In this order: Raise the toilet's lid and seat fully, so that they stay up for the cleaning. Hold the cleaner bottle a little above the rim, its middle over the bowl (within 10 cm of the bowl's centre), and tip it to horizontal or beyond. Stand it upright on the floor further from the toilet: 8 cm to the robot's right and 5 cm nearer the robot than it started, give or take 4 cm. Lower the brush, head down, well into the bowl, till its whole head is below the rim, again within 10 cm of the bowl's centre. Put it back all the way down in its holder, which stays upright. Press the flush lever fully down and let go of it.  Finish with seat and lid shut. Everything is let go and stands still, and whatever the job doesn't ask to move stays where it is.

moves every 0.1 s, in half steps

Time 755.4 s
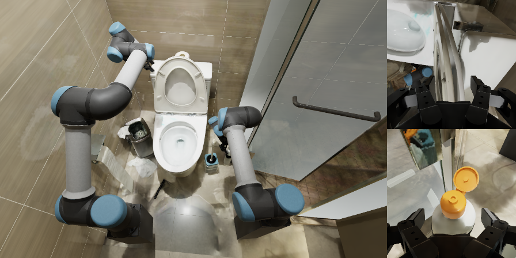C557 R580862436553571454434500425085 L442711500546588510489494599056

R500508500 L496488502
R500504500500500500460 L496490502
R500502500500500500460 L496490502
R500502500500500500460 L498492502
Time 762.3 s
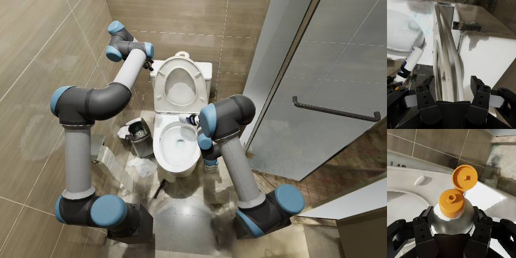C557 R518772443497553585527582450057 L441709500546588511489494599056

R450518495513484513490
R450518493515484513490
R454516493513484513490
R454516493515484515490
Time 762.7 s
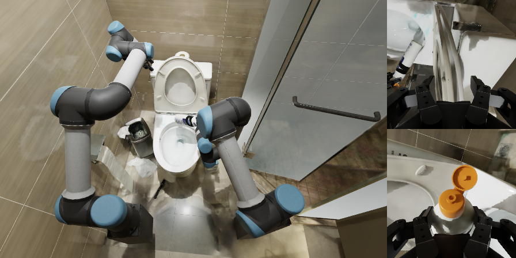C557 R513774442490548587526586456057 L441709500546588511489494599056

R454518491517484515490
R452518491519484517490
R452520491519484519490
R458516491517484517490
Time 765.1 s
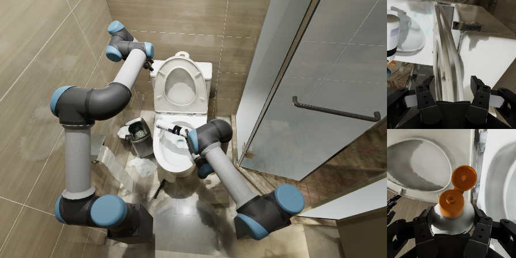C557 R491787430456497590491600499057 L441709500546588511489494599056

R483498483507496508490
R485498485506496506490
R487498487506496506490
R489498489506496506490
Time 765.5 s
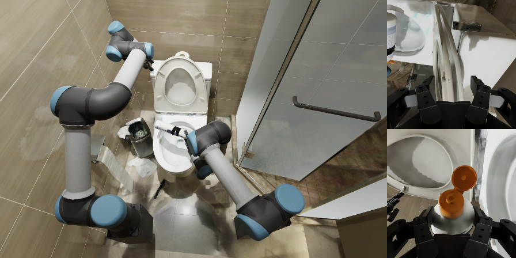C557 R490787428455494589489599501057 L441709500546588511489494599056

R489498489504498506490
R489496489504498506490
R489496489504498506490
R491496491504498504490
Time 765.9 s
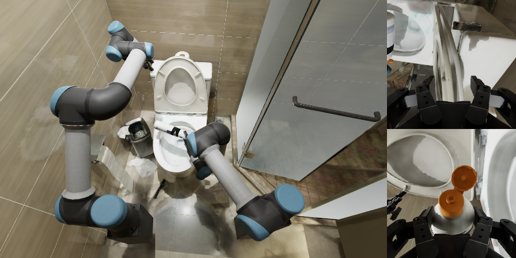C557 R489788427454492589487599502057 L441709500546588511489494599056

R491496491504498504490
R491496491504498504490
R491496491504498504490
R491496491504498504490
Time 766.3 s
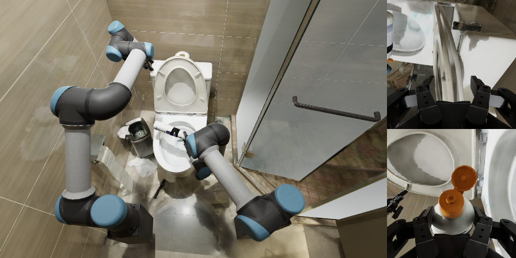C557 R488788427454490588486599504057 L441709500546588511489494599056

R493498492504498504490
R493498492504498504490
R493498492504498504490
R492496494
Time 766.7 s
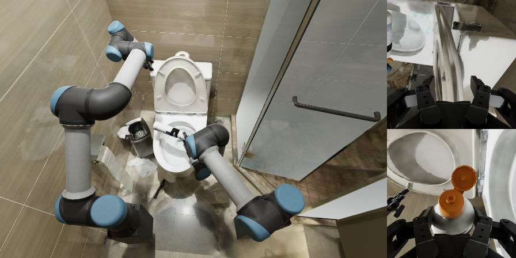C557 R487788426454488588484599505057 L441709500546588511489494599056

R494496496
R496496498
R496496498
R496496498
R496496498
R498496498
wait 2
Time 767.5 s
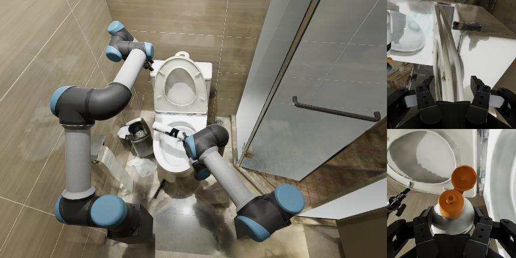C557 R487788425453487587483598506057 L441709500546588511489494599056

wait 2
R507494508496502494490
R517492515493502490490
R525488524491504483490
R532486528489506479490
R534484532489506477490
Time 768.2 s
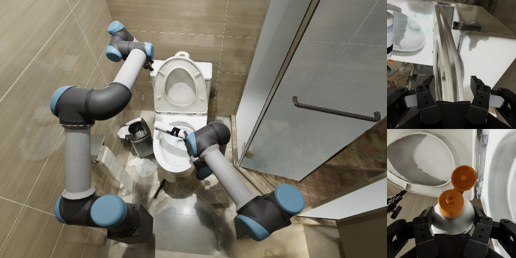C557 R489787427454493589489599502057 L441709500546588511489494599056

R528488526491504481490
R529486524489506481490
R529484524489506479490
R533480524487506477490
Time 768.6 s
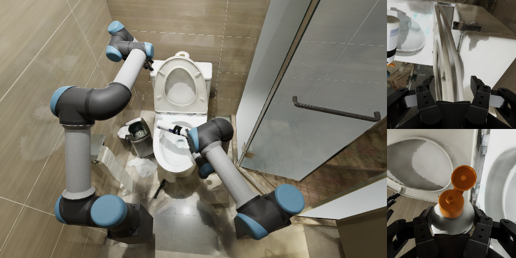C557 R493785430456500590497600498057 L441709500546588511489494599056

R534478526487508475490
R531480524487506477490
R540472527484510471490
R548464527478514463490
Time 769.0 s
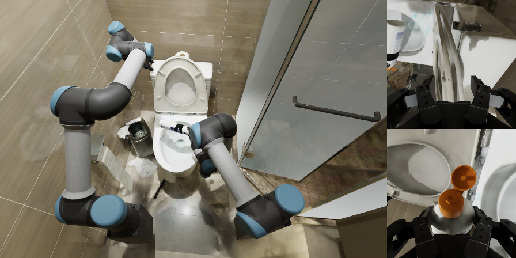C557 R497783432459510591507599492057 L441709500546588511489494599056

R559454524475520454490
R567446518471524448490
R582440509471528446490
R594436500471530446490
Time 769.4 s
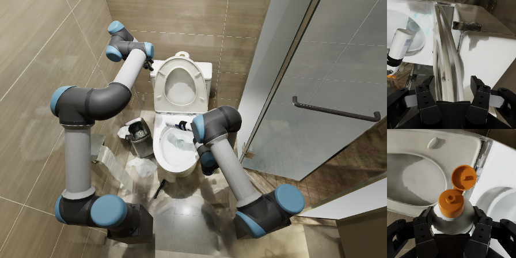C557 R504777435471527592525595480057 L441709500546588511489494599056

R588446495477526455490
R579456493482522465490
R567466492487518475490
R559472494491514481490
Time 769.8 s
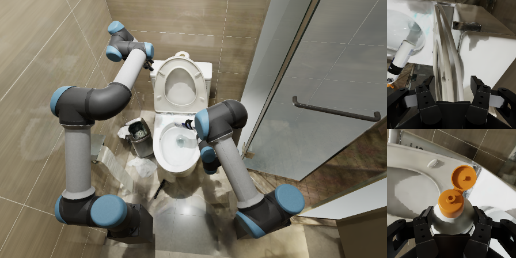C557 R514771434485539591537587469057 L441709500546588511489494599056

R554476495493514486490
R552478495493512486490
R550478495493512488490
R546480497493512488490
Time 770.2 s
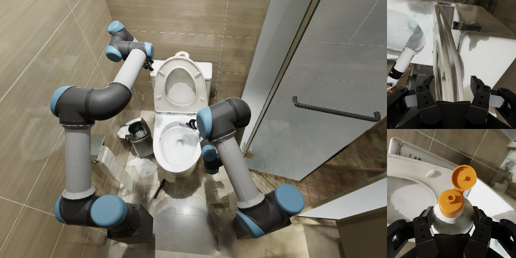C557 R520769433492542590540584464057 L441709500546588511489494599056

R546482497495512488490
R546482497495512490490
R548484495495512490490
R550484495495512490490
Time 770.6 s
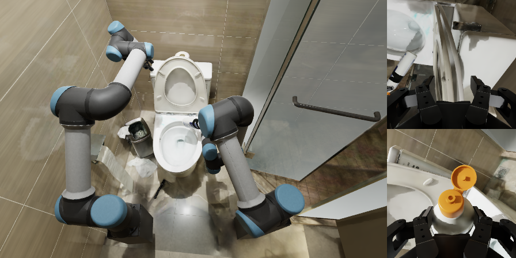C557 R525767432498544590542582460057 L441709500546588511489494599056

R550484495495512490490
R552484495495512490490
R552484495495512490490
R552484495495512490490
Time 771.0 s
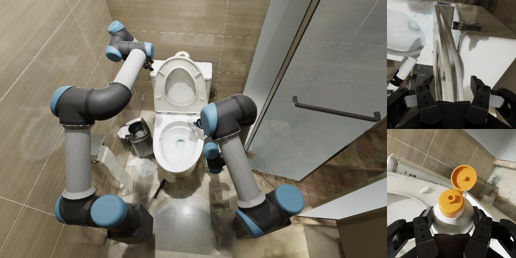C557 R531765432504546589543579456057 L441709500546588511489494599056

R553486493493512490490
R553490493493512490490
R553492491493512490490
R553494491493512490490
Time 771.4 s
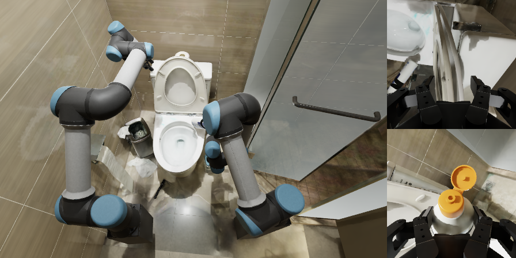C557 R536764431511549587544576452057 L441709500546588511489494599056

R553494491493512490490
R553494491493512490490
R555494491493512490490
R553494493493512490490
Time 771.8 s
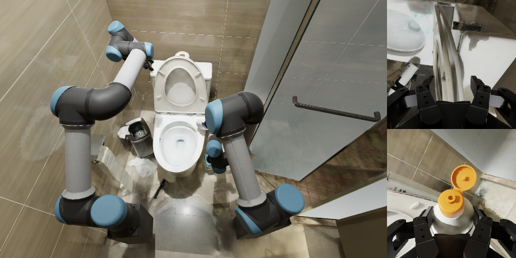C557 R542763429517551585545573448057 L441709500546588511489494599056

R551502491493512490490
R549508491491512489490
R549516491491512489490
R549520489489512489490
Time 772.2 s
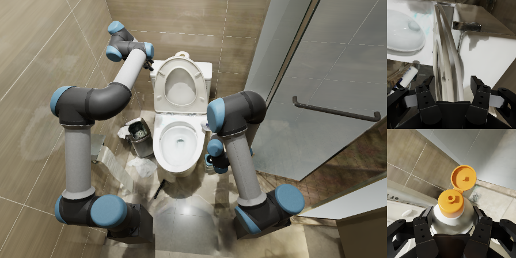C557 R548764428523553582545569443057 L441709500546588511489494599056

R547522489489512489490
R547524489489512489490
R547524489489512489490
R543522491491510489490
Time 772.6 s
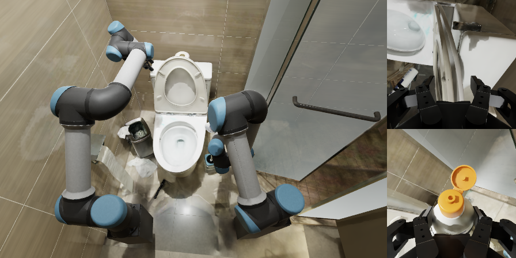C557 R553766427528555579545565438057 L441709500546588511489494599056

R539528488489508491490
R535534488489508491490
R533540486487508491490
R531544486487508491490
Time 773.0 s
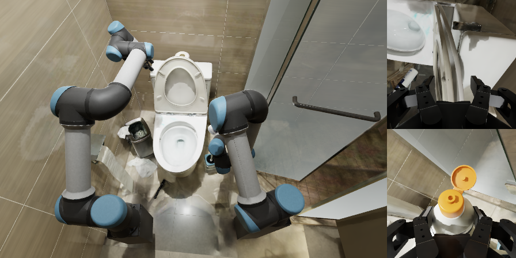C557 R557770426533557575545561434057 L441709500546588511489494599056

R531548486487508491490
R529548486487508491490
R529548486487508491490
R529548486487508491490
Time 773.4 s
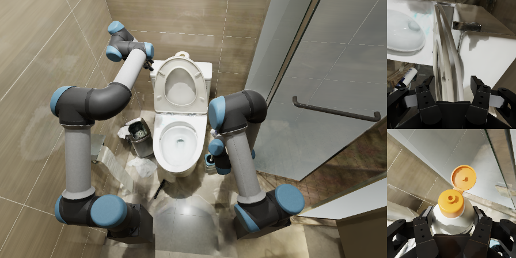C557 R560775424537560571545556430057 L441709500546588511489494599056

R527548486487508491490
R525548487486508493490
R523550487486506493490
R521550487486506493490
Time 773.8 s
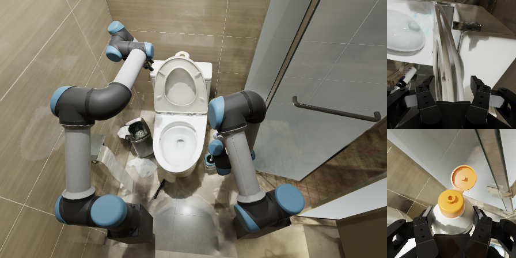C557 R563780422540562567544551426057 L441709500546588511489494599056

R521550487486506493490
R521552487486506493490
R521552487486506493490
R521552487488506493490
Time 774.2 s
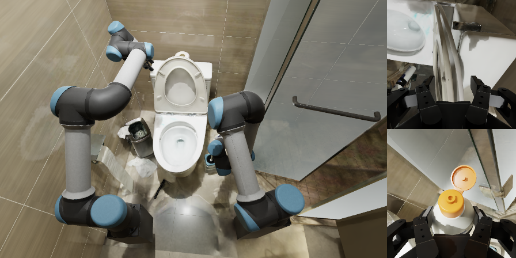C557 R565785421543565563544546423057 L441709500546588511489494599056

R521552487488506493490
R519552487488506493490
R519552487488506493490
R519552487486506493490
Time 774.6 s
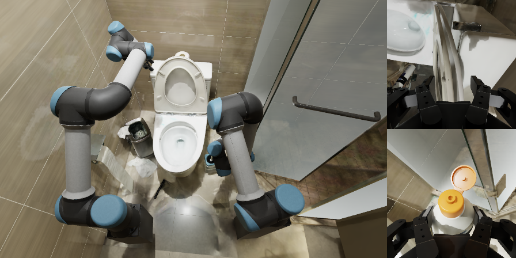C557 R566791420546566559543541420057 L441709500546588511489494599056

R519552487486506493490
R519552485486504493490
R517550485486504493490
R517550485488504493490
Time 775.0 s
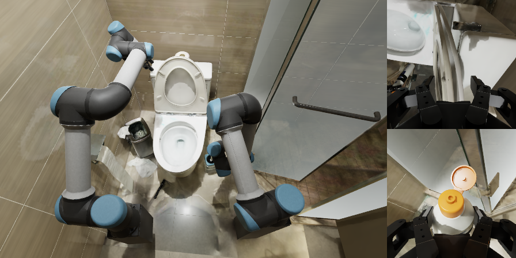C557 R568797418549568555543536417057 L441709500546588511489494599056

R517550487488504493490
R517552487488506493490
R517552487488506493490
R517552487488506493490
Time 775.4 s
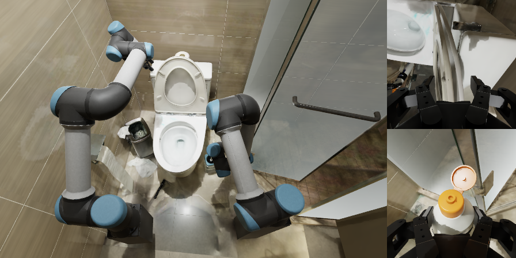C557 R569802417551569551542532415057 L441709500546588511489494599056

R517552485488504493490
R517552485488504495490
R517552485488504495490
R517552487488504495490
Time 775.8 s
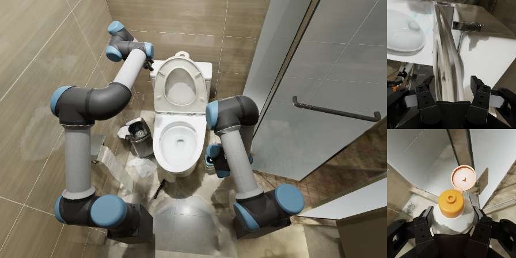C557 R571808415553570547541527413057 L441709500546588511489494599056

R517552487488504495490
R517552487488504493490
R517552487488504493490
R517552487488504493490
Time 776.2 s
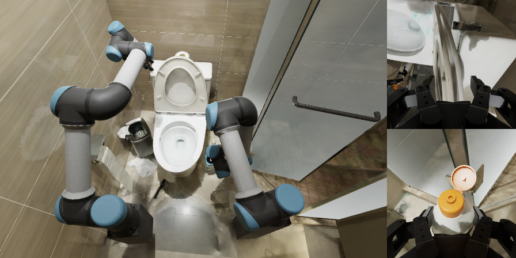C557 R572814414555571543541523411057 L441709500546588511489494599056

R517552487488504493490
R519552487488504495490
R519552487488504495490
R519552487488504495490
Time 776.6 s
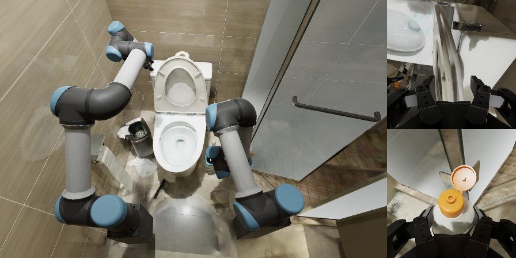C557 R574819413557572540540518410057 L441709500546588511489494599056

R517552487488504495490
R517552489490504495490
R517552489490504495490
R517552489490504495490
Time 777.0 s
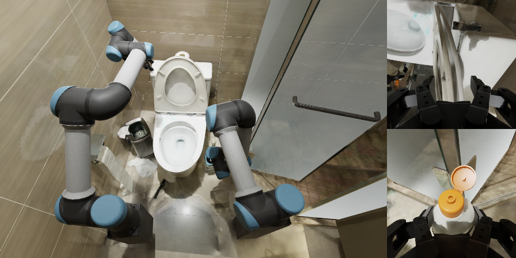C557 R575825412559573536539514409057 L441709500546588511489494599056

R517554489490504495490
R519554489490504495490
R519554489490504493490
R519552491490504493490
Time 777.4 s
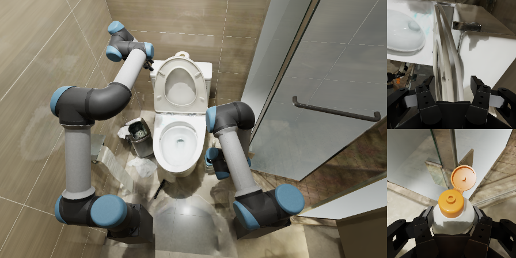C557 R577831411560573533538510408057 L441709500546588511489494599056

R519552491490502495490
R518552493492502496490
R518552495492502496490
R518552495492502496490
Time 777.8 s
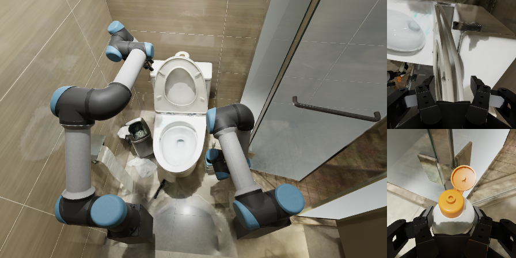C557 R579837410562573530537507407057 L441709500546588511489494599056

R518552495492502496490
R518552495492502496490
R516550495492502498490
R518550497494502498490
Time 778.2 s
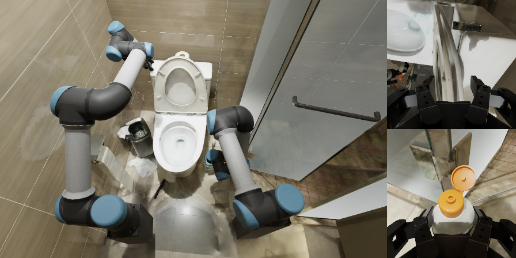C557 R580842410563573528536505407057 L441709500546588511489494599056

R518548499494502498490
R518548501
R516546501
R516544501
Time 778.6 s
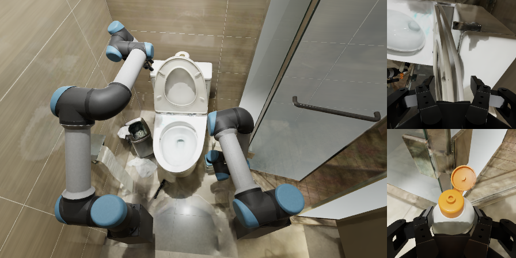C557 R582847411563573527536503407057 L441709500546588511489494599056

R514540501
R512536501496500498490
R512532501
R512530501
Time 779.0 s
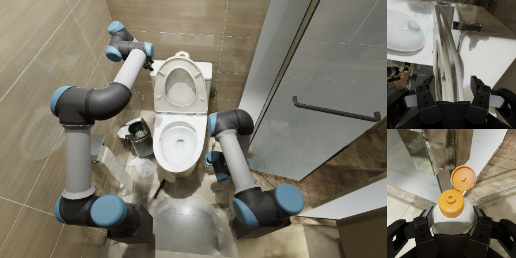C557 R583851411563573526536503407057 L441709500546588511489494599056

R512526501
R512524501
R510522501
R510522501
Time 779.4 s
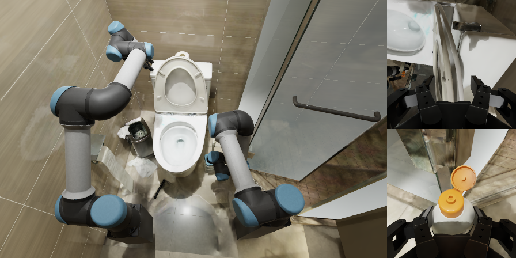C557 R584854412564573526536502407057 L441709500546588511489494599056

R510520501
R508518500
R508516500
R508516500
